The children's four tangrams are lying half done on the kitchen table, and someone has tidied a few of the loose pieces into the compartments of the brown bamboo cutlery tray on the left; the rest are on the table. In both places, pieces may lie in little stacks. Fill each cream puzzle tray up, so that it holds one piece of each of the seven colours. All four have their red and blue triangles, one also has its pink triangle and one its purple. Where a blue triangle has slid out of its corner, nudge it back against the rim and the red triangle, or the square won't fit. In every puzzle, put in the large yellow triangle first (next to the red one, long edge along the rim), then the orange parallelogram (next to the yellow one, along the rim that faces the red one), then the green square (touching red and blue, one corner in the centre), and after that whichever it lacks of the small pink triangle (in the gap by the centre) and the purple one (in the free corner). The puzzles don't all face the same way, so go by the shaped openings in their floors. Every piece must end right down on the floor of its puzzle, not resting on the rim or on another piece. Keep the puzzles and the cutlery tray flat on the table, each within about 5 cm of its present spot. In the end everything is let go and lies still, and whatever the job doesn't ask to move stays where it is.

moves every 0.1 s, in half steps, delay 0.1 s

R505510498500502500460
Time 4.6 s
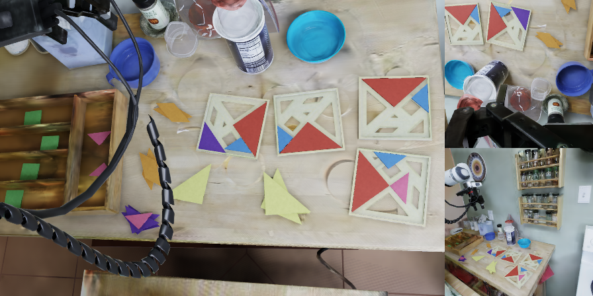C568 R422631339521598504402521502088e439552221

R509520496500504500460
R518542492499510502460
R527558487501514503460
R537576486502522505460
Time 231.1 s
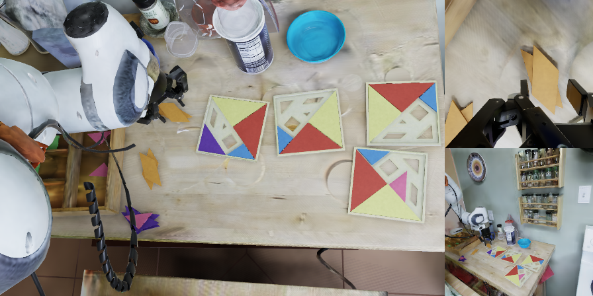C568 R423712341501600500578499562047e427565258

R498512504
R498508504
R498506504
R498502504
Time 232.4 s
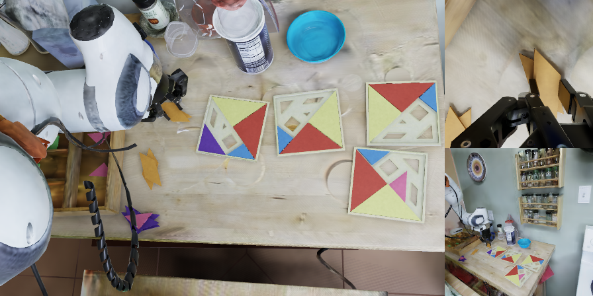C568 R423714341500600500579500562028e427565259

R499500497500500500493
R499492497500500500493
R499484497
R507474495
R514462494
R536450488500496500490
R558440481498492499490
R578438469496488500490
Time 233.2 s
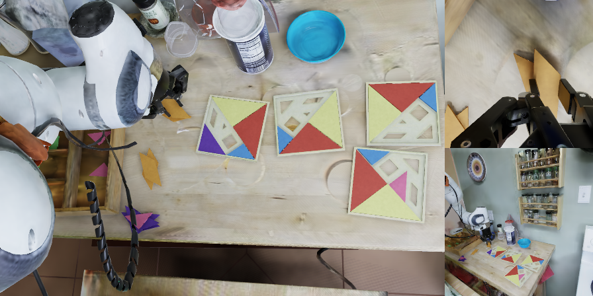C568 R424712343500600502579499562028e427565258

R589436462496486500490
R581442460496486500490
R577444458497484501490
R577444455496482503490
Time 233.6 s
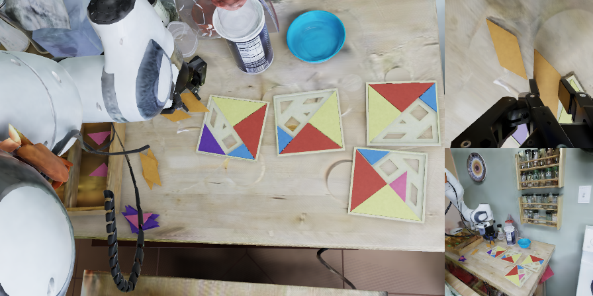C568 R437704341501600502575498567028e434561253

R581444455496480503490
R562456461496486503490
R564454462497484501490
R567454461496482500490
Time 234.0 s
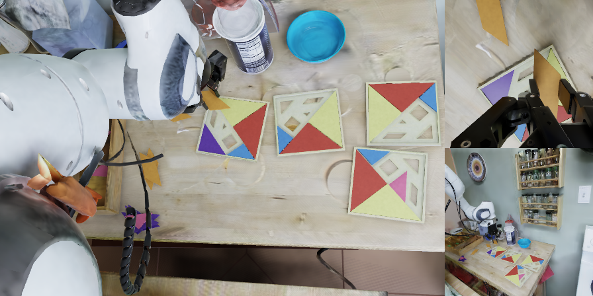C568 R448698339500600502569499572028e441558248

R577450458496478500490
R561458462497484501490
R564456462496484503490
R565454460496480503490
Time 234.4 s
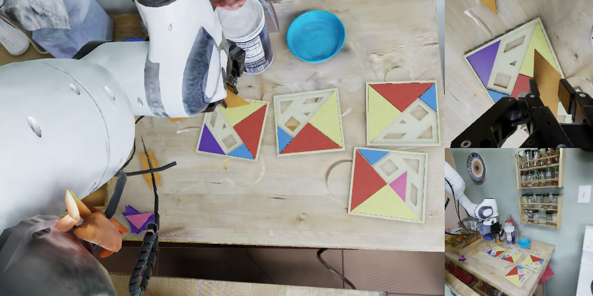C568 R458693337501600502563498578028e446556243

R576452459497478501490
R560460464497482501490
R566466463497482501490
R571474461496480503490
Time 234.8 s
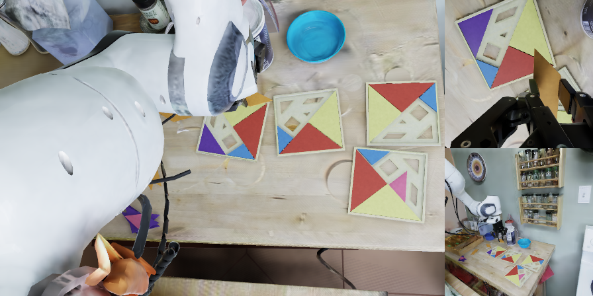C568 R468688335500600502555498583028e450555238

R584476459496476500490
R565482464496482500490
R566494465496482500490
R570506467496480500490
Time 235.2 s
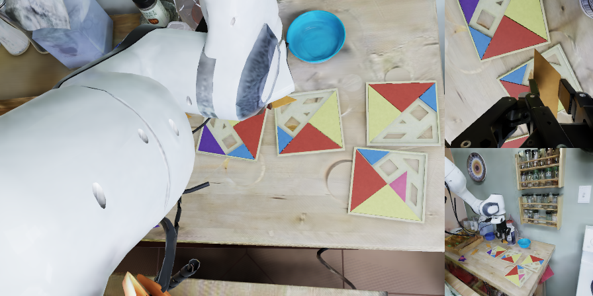C568 R479686331500600502547498588028e453554235

R582516467496476500490
R565516472496482500490
R567524477497484501490
R573530483498482499490
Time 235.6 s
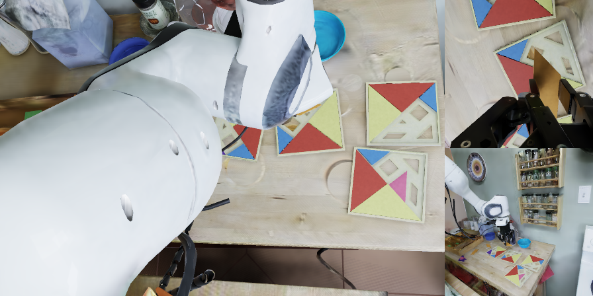C568 R489688327499600501537500593028e454555236

R585536485498480499490
R572530489497486496490
R576530489497486496490
R580532491497484496490
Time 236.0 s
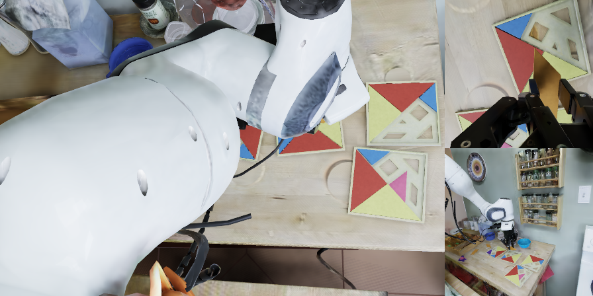C568 R499692324498600501529500596028e453556242

R588536488499482497490
R599540485497482496490
R600540483497482496490
R583534490497484496490
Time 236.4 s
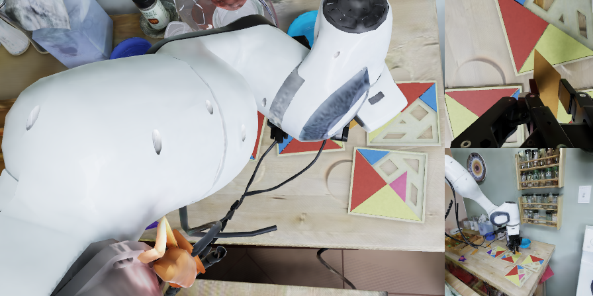C568 R510697322498600501521500598028e453559250

R579534493497486496490
R573532496499486497490
R560526498499490497490
R556524498499492497490
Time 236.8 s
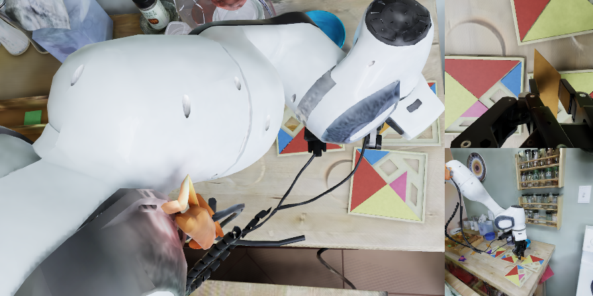C568 R521703319499600500514500599028e454563257

R548522499499492497490
R543518500499494497490
R533514502
R528512504500496500490
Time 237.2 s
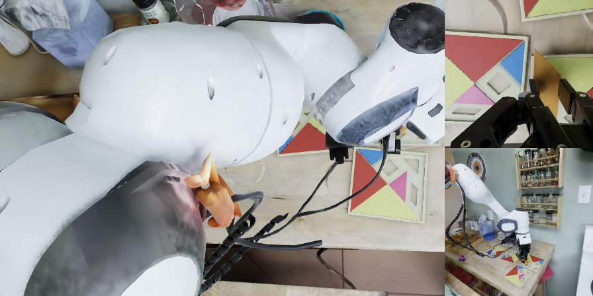C568 R528706318499600500510500599028e457566262

R525510504
R523510503
R524510502
R517506502
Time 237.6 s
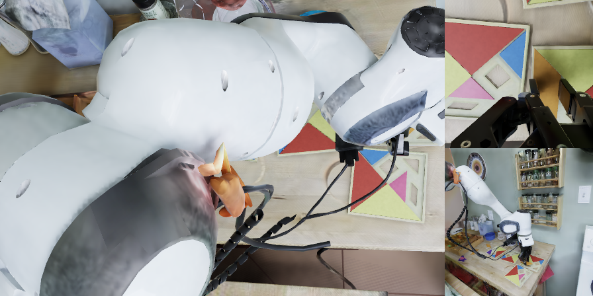C568 R531708318499600500509500600028e458567264

R514508503
R512510504
R509508505
R509504505
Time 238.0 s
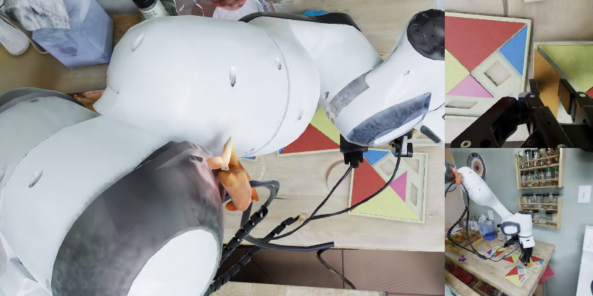C568 R532710317499600500509500600028e459569266

R509500505
R507498504
R505498503
R504498502
